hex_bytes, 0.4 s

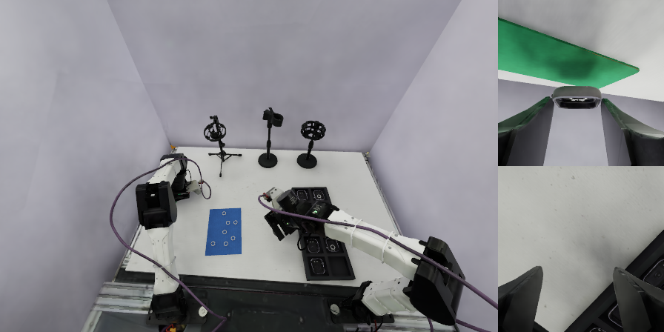R 102 713 326, -35 84 42, 77 0 64, 63. L -400 790 497, -32 94 -13, 36 0 -93, 43. Camera 832, -2 75 66, 100 3 0

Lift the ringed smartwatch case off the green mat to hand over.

800800800800800800465A4DC3471F5E77E5212FFF
